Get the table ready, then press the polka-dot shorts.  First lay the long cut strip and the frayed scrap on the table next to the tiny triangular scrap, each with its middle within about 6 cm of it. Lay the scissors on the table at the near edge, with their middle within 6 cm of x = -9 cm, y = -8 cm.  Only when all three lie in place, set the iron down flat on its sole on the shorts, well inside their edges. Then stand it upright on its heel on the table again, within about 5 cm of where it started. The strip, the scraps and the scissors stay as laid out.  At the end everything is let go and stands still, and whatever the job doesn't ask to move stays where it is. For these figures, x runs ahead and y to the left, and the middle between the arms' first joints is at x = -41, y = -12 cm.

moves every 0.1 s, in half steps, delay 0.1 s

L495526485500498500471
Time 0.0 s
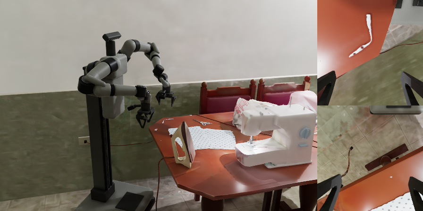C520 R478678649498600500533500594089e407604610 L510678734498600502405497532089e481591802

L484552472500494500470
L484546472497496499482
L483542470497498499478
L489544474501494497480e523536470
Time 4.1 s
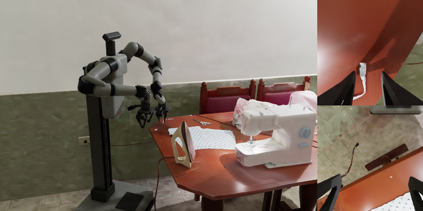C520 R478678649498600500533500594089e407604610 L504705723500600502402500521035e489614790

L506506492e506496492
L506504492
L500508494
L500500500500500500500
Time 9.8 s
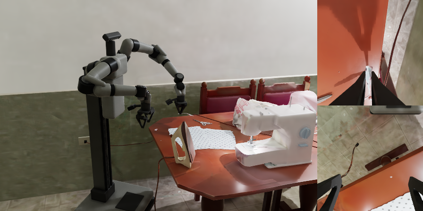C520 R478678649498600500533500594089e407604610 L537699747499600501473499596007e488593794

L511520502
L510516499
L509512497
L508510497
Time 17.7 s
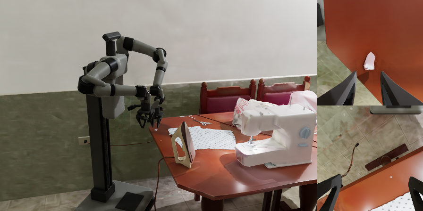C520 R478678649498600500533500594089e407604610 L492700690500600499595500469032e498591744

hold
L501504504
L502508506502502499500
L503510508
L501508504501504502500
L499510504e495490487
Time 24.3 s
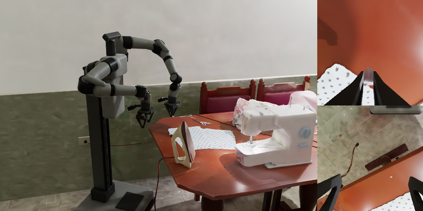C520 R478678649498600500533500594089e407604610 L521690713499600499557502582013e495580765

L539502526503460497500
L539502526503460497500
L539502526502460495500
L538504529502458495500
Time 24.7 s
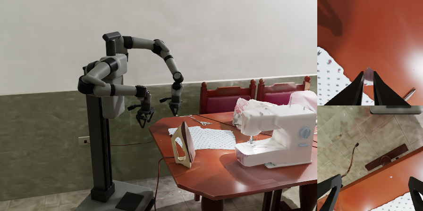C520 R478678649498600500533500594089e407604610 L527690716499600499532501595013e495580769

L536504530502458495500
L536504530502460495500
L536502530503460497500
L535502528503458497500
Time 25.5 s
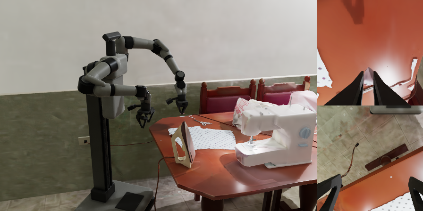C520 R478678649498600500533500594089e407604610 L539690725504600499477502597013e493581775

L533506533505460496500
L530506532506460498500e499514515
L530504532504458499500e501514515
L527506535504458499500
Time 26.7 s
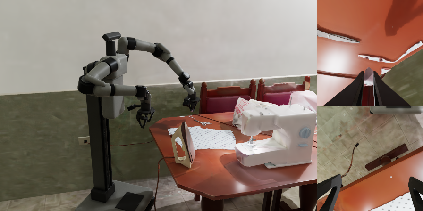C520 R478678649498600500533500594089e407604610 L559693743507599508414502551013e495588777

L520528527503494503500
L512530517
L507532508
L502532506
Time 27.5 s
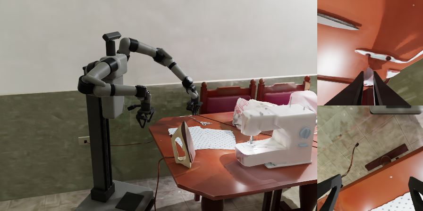C520 R478678649498600500533500594089e407604610 L564702749504600509412500547013e497596775

L505514502
L503514501
L503514501
L503510501
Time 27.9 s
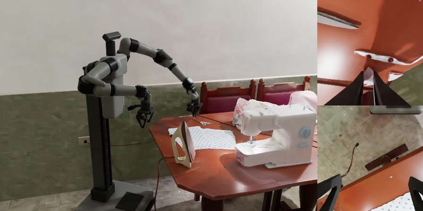C520 R478678649498600500533500594089e407604610 L564704750504600509412500547013e498597774

L504506499501502497515
L502502499501502497515
L500504500502502499510
hold
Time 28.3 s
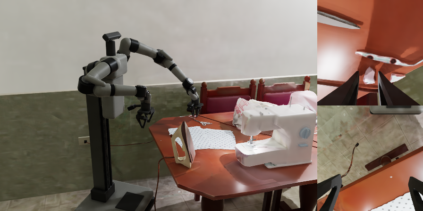C520 R478678649498600500533500594089e407604610 L565705750505599509412501547025e498598774

L499504503
hold
hold
hold
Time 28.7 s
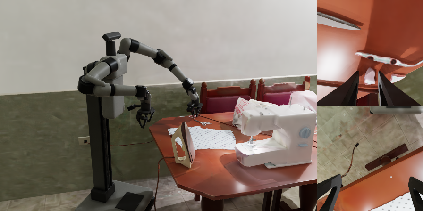C520 R478678649498600500533500594089e407604610 L565705750506599509412501548026e498598774

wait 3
L500486500
L500472500
L504458492498488501500
L506452492497476499500
L504464488494468500500
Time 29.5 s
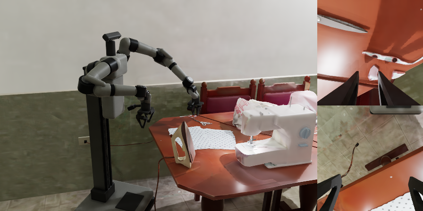C520 R478678649498600500533500594089e407604610 L565700747506599509411501545026e498596774

L501478485492466501500
L501486485492462501500
L501490478491464499500
L503492478491464499500
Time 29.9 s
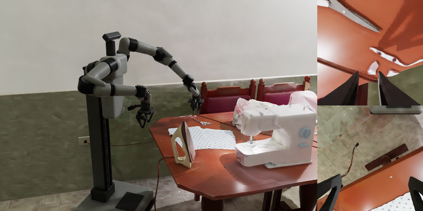C520 R478678649498600500533500594089e407604610 L566696746504600506402503521026e498594774

L501496472491464499500
L499496468489466500500
L500496470489466500500
L501498474491464499500
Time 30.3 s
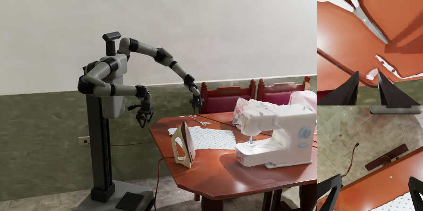C520 R478678649498600500533500594089e407604610 L566695742504600502400505495026e498595772

L501500474491464499500
L499502473491466499500
L501502478491464499500
L502502482492462501500
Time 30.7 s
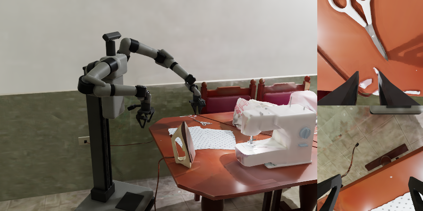C520 R478678649498600500533500594089e407604610 L567695736506600497404505471026e500598770

L502504482492462501500
L502506480491464499500
L499508479491464499500
L498508482494464500500
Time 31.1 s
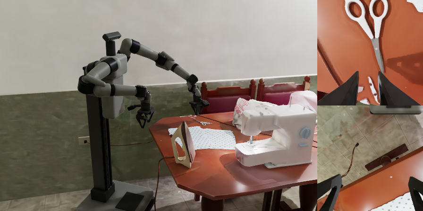C520 R478678649498600500533500594089e407604610 L568695732509599493415504447026e501602769

L500510483494464502500
L500514483494474502500e502536495
L497516486496486501500e499530498
L493518492498492501500
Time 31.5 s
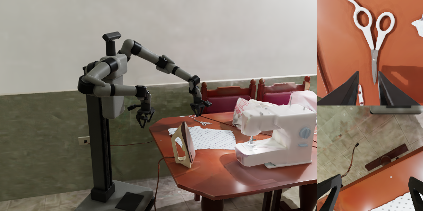C520 R478678649498600500533500594089e407604610 L568697729511599490429501430026e501608767

L497512491
L500506489496494501500
L503504490496494501500
L501508496498492501500
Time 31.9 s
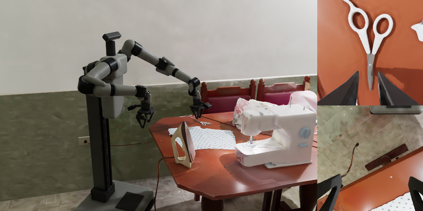C520 R478678649498600500533500594089e407604610 L568699727511599490430501428026e501611766

L500510494498492501500
L500506494
hold
hold
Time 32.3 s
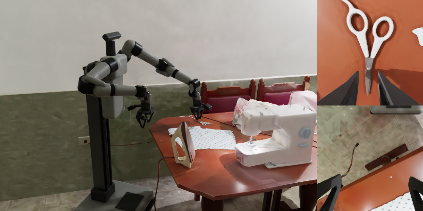C520 R478678649498600500533500594089e407604610 L568701726511599490433500426026e501612765

hold
hold
hold
hold
hold
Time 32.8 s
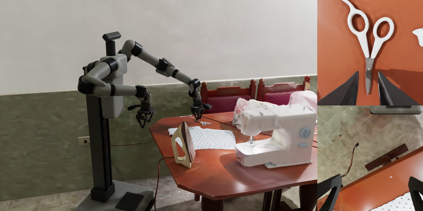C520 R478678649498600500533500594089e407604610 L568701726511599490433500426026e501612765

L500502500500502500500
L500508500
L499512498500504500500
L501512496
L500514494499506498500
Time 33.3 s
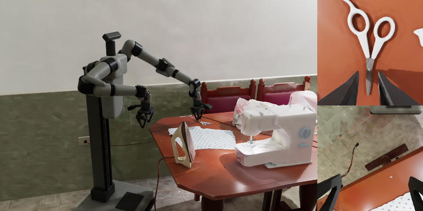C520 R478678649498600500533500594089e407604610 L568702726511599489433499426026e501612764

L500514494
L499512496
L497514497
L497514497
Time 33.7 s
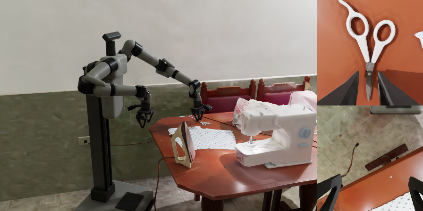C520 R478678649498600500533500594089e407604610 L569703726511599489432500427026e501613763

L497512499
L497512499
L499512498
L497512497
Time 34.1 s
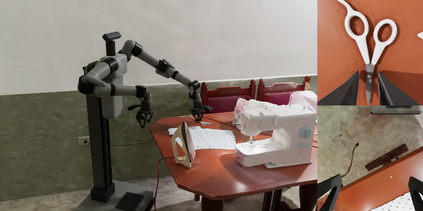C520 R478678649498600500533500594089e407604610 L569705726511599489432500427026e501614763

L497512497
L500500500500500500500
hold
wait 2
L498502501500502500474
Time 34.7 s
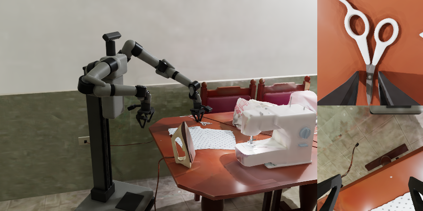C520 R478678649498600500533500594089e407604610 L569705726511599489432500427026e501614763

L498502501500502500474
L499502503502500499487
L500502500500500500491
L500502500500500500491
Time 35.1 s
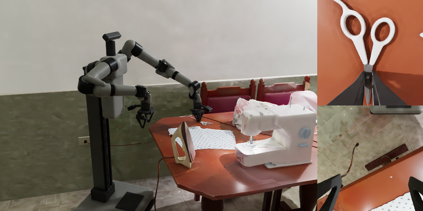C520 R478678649498600500533500594089e407604610 L569705726511599489432500427010e501614763

L498502501500500500491
L498490501
L500478500
L502456499
L504440505
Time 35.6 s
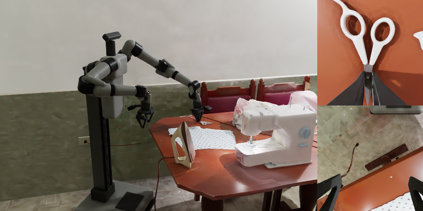C520 R478678649498600500533500594089e407604610 L568703725511599488432499427010e501613764

L508454506
L506480506
L498498507
L498502507
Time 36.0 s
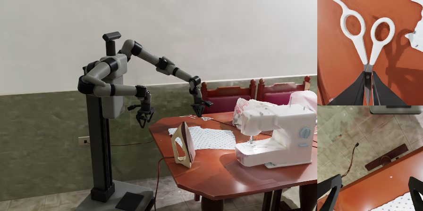C520 R478678649498600500533500594089e407604610 L569696725512599488432500427010e502610766

L498502505
L498502505
L497500503
hold
hold
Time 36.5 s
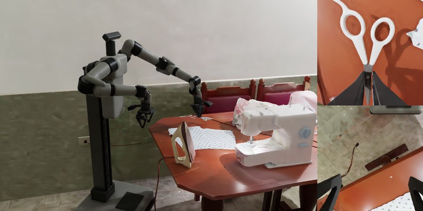C520 R478678649498600500533500594089e407604610 L569696726512599489432500427010e501610766

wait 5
L474490492500508500491
L447480483500514500491
L452480485500512500491
L452488491502518499491
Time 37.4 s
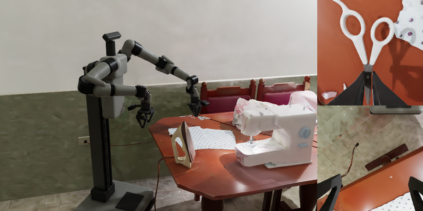C520 R478678649498600500533500594089e407604610 L562693722511599488427500431010e500609771

L443494488502526499491
L455496488500520500491
L462490484497520499491
L452488479497526499491
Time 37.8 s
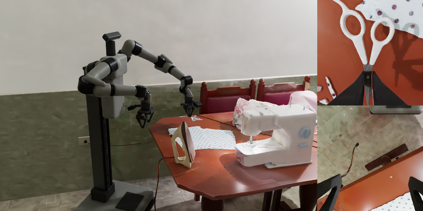C520 R478678649498600500533500594089e407604610 L551693721509599488418500443010e498607776

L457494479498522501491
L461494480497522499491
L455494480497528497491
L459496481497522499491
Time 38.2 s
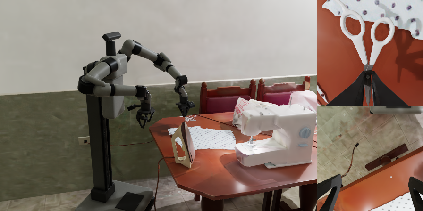C520 R478678649498600500533500594089e407604610 L541693717506599487409500457005e497605779

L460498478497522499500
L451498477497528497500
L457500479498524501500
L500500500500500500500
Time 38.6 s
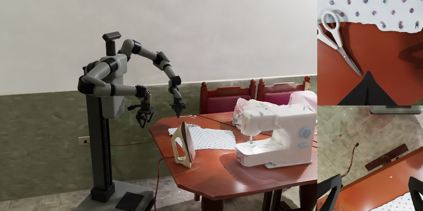C520 R478678649498600500533500594089e407604610 L529694713503599486403499474000e496603781

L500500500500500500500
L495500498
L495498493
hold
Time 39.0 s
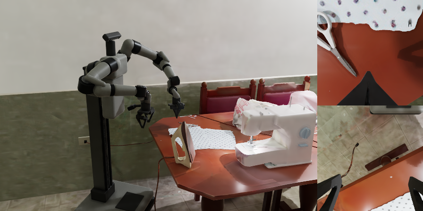C520 R478678649498600500533500594089e407604610 L529694713503599486403499475000e496603781

hold
hold
L513506500503486503514
L525514500506472504511
L532516495505466502520
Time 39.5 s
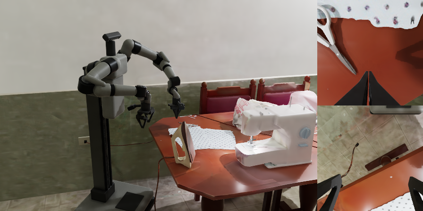C520 R478678649498600500533500594089e407604610 L530695715502599489405499470006e496604780

L526512489505466502511
L523512494506466504515
L523512494506466504509
L524510496505466502505
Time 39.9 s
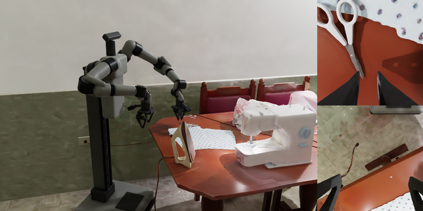C520 R478678649498600500533500594089e407604610 L535697715502600494415498447025e498610775

L521510493505468502500e517438439
L525498493504480499500e512438445
L536482483500486494500
L527488482499488496500
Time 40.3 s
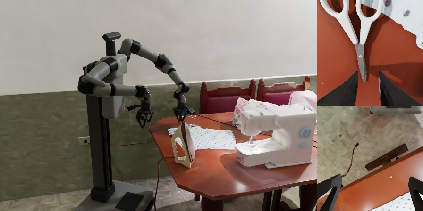C520 R478678649498600500533500594089e407604610 L537700716499600498427498432027e500605767

L516502492502490499500
L514504497502490499500
L514502493501490497500e502484470
L517500494501490497500e501482468
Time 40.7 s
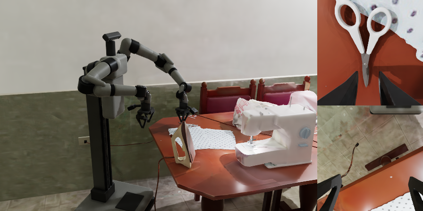C520 R478678649498600500533500594089e407604610 L540701715499600499432498426027e501603762

L515496488499494498500
L510494486
L505498490
L504498492
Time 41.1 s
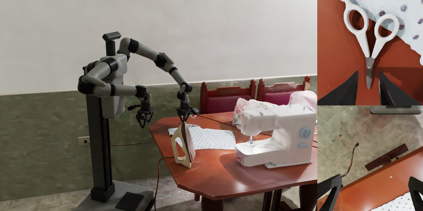C520 R478678649498600500533500594089e407604610 L541701715499600500435500424027e501601759

L504498492
L504498492
L504498492
L502498495
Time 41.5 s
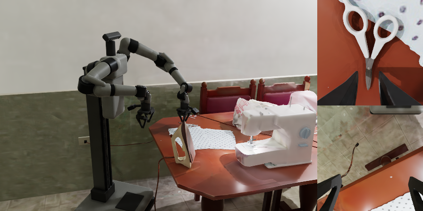C520 R478678649498600500533500594089e407604610 L541701715499600500435500424027e501601759

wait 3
L500504500
L500508500
L500512500
L498514501502502499500e498486477
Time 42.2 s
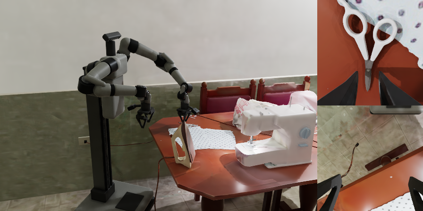C520 R478678649498600500533500594089e407604610 L542701714500600499435499424027e501601758

L496516501e497482473
L499508498
L506500492
L500506500
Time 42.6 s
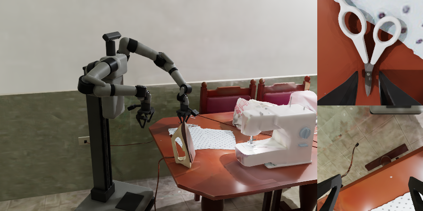C520 R478678649498600500533500594089e407604610 L541704715500600501434500425027e501600754

L501510502e497490480
L501508502e496486476
L499506498
L501508497
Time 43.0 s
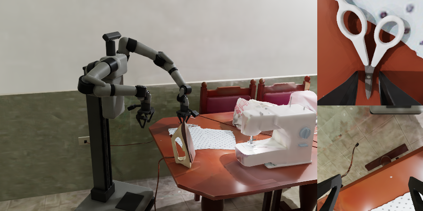C520 R478678649498600500533500594089e407604610 L541705714500600500434500425027e500599752

L499510503
L498512505
L495514504e496496482
L497512503e495494480
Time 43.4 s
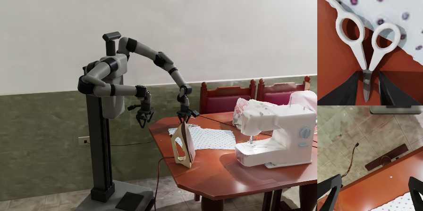C520 R478678649498600500533500594089e407604610 L542705714500600499435500424027e500599751

L500500500
L500500500
hold
hold
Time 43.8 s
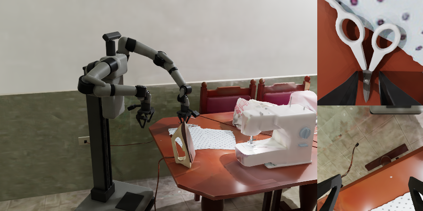C520 R478678649498600500533500594089e407604610 L542705713500600499435499424027e500597748

L499502503502500499473
L499504503500500500473
L499504504502500499486
L499502504502500499490
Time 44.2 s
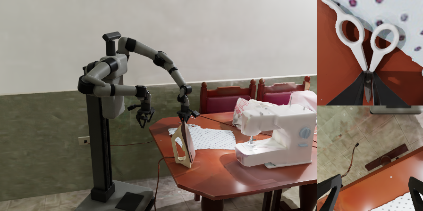C520 R478678649498600500533500594089e407604610 L542705713500600499435499424011e500597748

L499502504500500500490
L501500504500500500490
L501488502
L499476503
L500456500
L503440503
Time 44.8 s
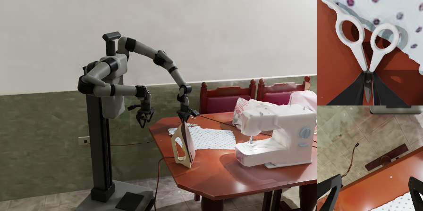C520 R478678649498600500533500594089e407604610 L541703713500600499434499425011e499596749

L505458507
L505482507e496482495
L498498505e497492492
hold
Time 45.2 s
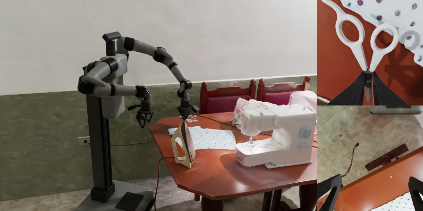C520 R478678649498600500533500594089e407604610 L542698715500600501435501424011e499591750

L502492487
L502494489
L501496491
L500496494
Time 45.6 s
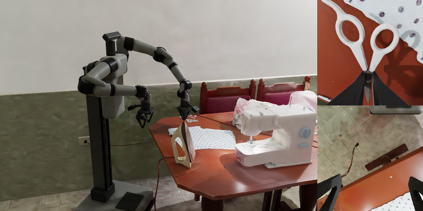C520 R478678649498600500533500594089e407604610 L542698715500600501434501425011e499590750

L499498496
L499498498
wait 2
L478490493500512500490
L455478488500526500490
